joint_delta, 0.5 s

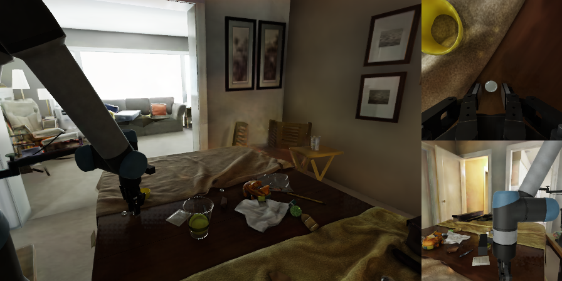R joints -162 -72 135 -153 -90 5, 351 255 25, 1 0 -100, 21 -98 0, 30. Camera 126 -455 478, 63 73 -26, 76 -65 -1

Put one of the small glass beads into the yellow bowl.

R500504500499500501501
